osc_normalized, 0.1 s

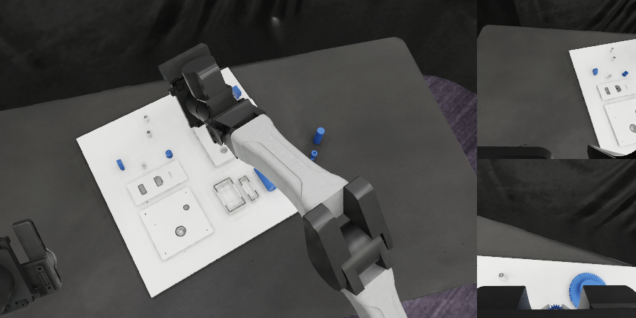R 622 -40 54, 77 26 -58, 32 -95 0, 13. L 334 255 207, 71 1 -70, 2 -100 1, 73. Camera 159 -2 780, 40 -13 -91, -29 -96 1

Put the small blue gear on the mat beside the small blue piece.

[-0.099, -0.145, 0.111, 0.022, -0.068, -0.072, 1.00, 0.000, 0.000, 0.000, 0.000, 0.000, 0.000, -0.98]
